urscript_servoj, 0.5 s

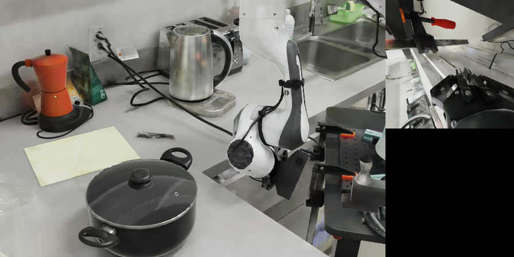R joints -14 57 18 -128 -77 113 105, 295 -94 -71, -30 -74 -61, 31 53 -79, 16. Camera 276 1111 751, 21 -84 -50, -97 -24 0
servoj([-0.2475, 1.0008, 0.3192, -2.2346, -1.3415, 1.9760, 1.8316])
rq_move(209)

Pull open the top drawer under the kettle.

servoj([-0.2602, 0.9927, 0.3232, -2.2654, -1.3179, 1.9982, 1.8465])
rq_move(255)
